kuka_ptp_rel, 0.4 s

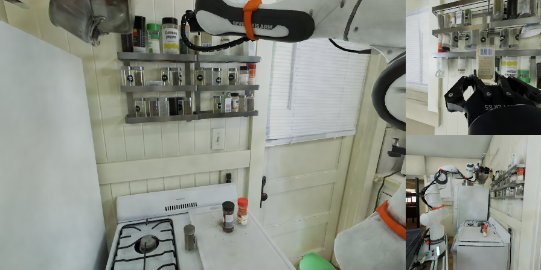R joints -38 -12 43 -76 -41 121 45, 604 5 845, 77 -56 -31, 58 81 -3, 46. Camera -3 498 638, 77 -60 -23, -62 -79 0

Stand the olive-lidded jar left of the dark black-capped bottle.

PTP_REL {A1 0.85, A2 -3.25, A3 0.34, A4 -8.14, A5 -3.03, A6 1.16, A7 7.61}
GRIP(6.9)
